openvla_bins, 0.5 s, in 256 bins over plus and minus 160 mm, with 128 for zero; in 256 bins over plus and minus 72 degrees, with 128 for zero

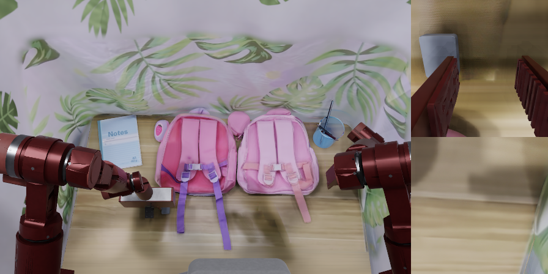R 465 159 1169, 3 40 92, 100 -4 -2, 92. L -176 234 1188, 1 40 92, -100 1 0, 35. Camera 1228, -1 -40 -92

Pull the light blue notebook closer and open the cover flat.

128 128 128 128 128 128 255 112 126 118 129 128 128 78
